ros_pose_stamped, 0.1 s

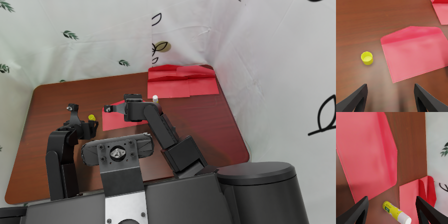R 471 22 135, 65 16 -74, 76 -15 63, 59. L 432 201 109, 69 -28 -66, -27 -95 13, 59. Camera -17 -46 818, 53 -10 -84, -18 -98 0
right_pose: {position: {x: 0.4708, y: 0.0217, z: 0.1351}, orientation: {x: 0.689, y: 0.631, z: 0.313, w: 0.171}}
right_gripper: {position: 0.0595}
left_pose: {position: {x: 0.4318, y: 0.2006, z: 0.1094}, orientation: {x: 0.907, y: -0.097, z: 0.393, w: 0.115}}
left_gripper: {position: 0.0588}

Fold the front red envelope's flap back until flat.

finished: true
